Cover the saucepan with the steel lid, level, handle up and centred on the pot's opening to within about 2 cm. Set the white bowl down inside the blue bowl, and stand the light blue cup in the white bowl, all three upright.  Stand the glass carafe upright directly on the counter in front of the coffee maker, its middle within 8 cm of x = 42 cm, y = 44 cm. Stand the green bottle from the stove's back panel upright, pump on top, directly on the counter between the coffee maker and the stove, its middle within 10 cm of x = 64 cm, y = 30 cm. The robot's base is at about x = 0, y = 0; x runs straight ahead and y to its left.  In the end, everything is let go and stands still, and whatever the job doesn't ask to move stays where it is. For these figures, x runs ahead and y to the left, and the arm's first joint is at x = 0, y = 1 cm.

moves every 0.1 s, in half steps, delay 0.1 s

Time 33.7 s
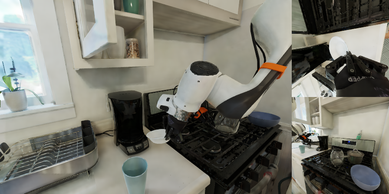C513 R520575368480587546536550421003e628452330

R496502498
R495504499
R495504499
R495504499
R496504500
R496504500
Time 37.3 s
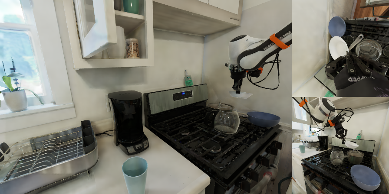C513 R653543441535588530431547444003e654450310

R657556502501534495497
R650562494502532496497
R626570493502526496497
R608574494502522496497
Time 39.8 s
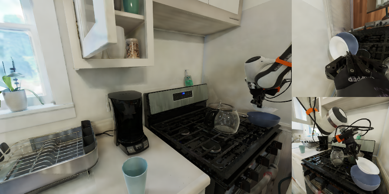C513 R690568440544587520421548463003e655449327

hold
R503522498
R505544497
R505566497
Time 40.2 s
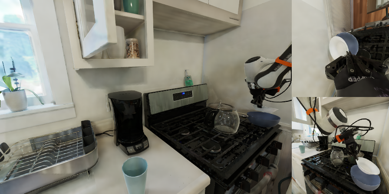C513 R690569439545587520421549463003e655449328

R503582498
R500582500
R499578498
R499564498503498505497
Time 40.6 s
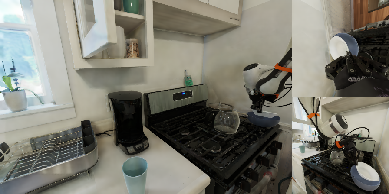C513 R691579439546587519421550463003e655450336

R500552500505498504497
R500532500505498504497
R499518503505498504497
R499508503503498505497
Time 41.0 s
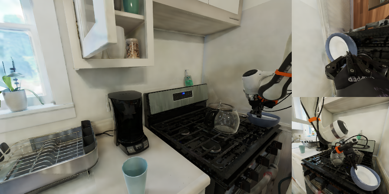C513 R691586439546587519422550463003e655451342

R499504503503498505497
R499504503503498505497
R499504503503498505497
R500506500502498503514
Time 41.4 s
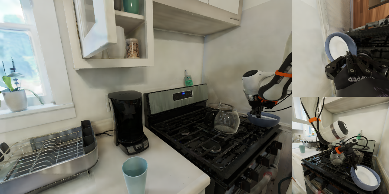C513 R691586439546587519421550463003e655452342

R499506498501498502510
R496506498501500502509
R495504496
R494504494
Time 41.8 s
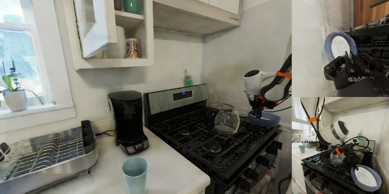C513 R692587440545587521421549463013e656452343

R494504494
R494504494
R495502496
R497502495
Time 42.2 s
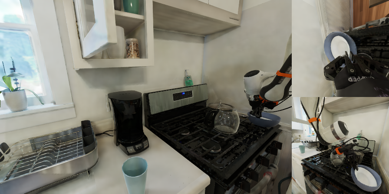C513 R691587439544587521421549464013e656452343

hold
hold
hold
hold
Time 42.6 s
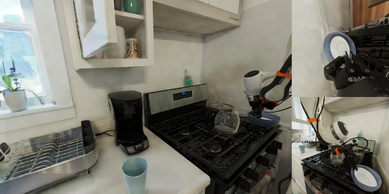C513 R691587439544587520421549464013e656452342

hold
R493480497
R487462494
R480438491
R479418484
R482392481
R484374477
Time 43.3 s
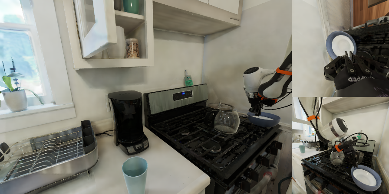C513 R689579440545587522421550465013e655450335

R471374478
R457384479495500503500
R422414482493502509500
R394442486493504511500
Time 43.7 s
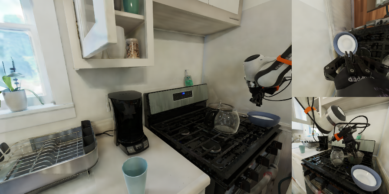C513 R687563439546586522421551466013e654449324

R357466494492508514500
R335482500491510517500
R319488501492514518500
R313492499492516518500
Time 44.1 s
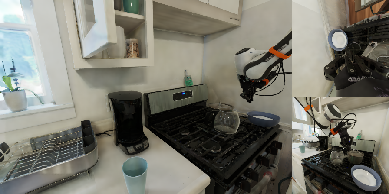C513 R668557439541589520417546469013e653449319

R313496488492518518500
R313500479491520520500
R317504458491520520500
R318506445491520520500
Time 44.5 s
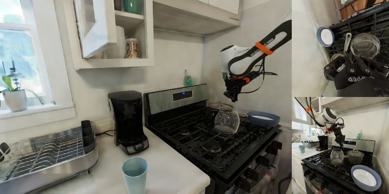C513 R641555437535592518411539476013e651449320

R327508424491520520505
R333508406491518520505
R340508391490518518506
R347506379490518518500
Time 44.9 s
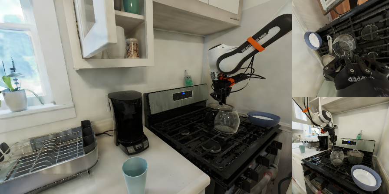C513 R613557426527595514406529485019e649449320

R352504372491518520500
R356502367491518520500
R360502362491518520500
R362504359492516518500
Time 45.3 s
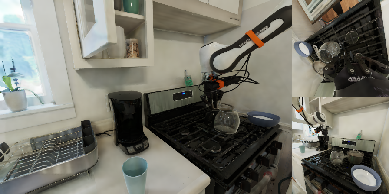C513 R593558412521597511403522492021e648449317

R362504359492516518507
R362506359492516518507
R362506361491516520507
R359506365492516521500
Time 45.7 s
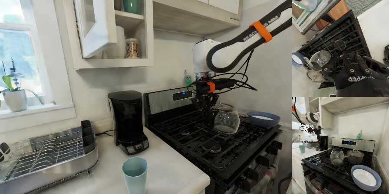C513 R573559393514599508401514500028e647449314

R354506368492516521500
R351506370492516521500
R343508370491516520500
R341508369488516519500
